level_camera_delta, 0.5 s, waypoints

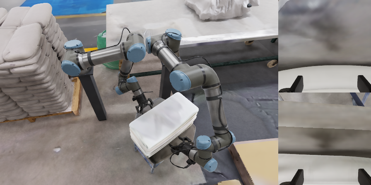R 219 1113 448, -50 56 66, -80 0 -60, 88. L 43 1103 676, 42 71 -57, 80 0 59, 87. Camera 843, -2 78 63, 100 3 0

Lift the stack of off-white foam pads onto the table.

R492507512504500503500 L530515462497500499500
